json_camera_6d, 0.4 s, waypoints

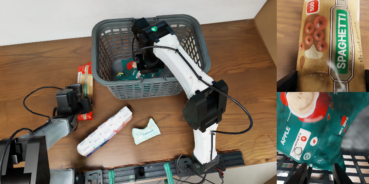R 37 -85 740, -6 31 95, 99 -11 9, 30. L -263 40 849, 1 -30 95, 99 -9 -4, 75. Camera 830, 0 -40 -92
{"right": {"position": [0.037, -0.085, 0.740], "rotation": [-0.132, -0.943, 0.305, 0.990, -0.108, 0.093], "gripper": 0.030}, "left": {"position": [-0.263, 0.040, 0.849], "rotation": [-0.103, -0.950, -0.296, 0.995, -0.095, -0.041], "gripper": 0.075}}

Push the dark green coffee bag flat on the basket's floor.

{"right": {"position": [0.038, -0.084, 0.740], "rotation": [-0.133, -0.945, 0.300, 0.990, -0.111, 0.088], "gripper": 0.030}, "left": {"position": [-0.277, 0.059, 0.857], "rotation": [-0.119, -0.957, -0.264, 0.989, -0.136, 0.049], "gripper": 0.035}}
